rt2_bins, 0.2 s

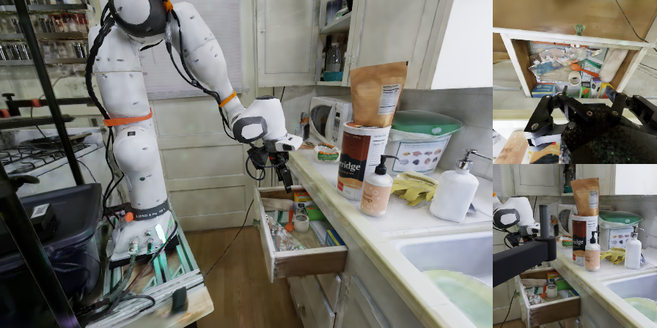R 466 -121 -4, 24 -4 -97, 33 94 4, 84. Camera 3 -688 385, 43 82 -37, 88 -48 -4

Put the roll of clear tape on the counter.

0 134 122 109 125 128 122 0
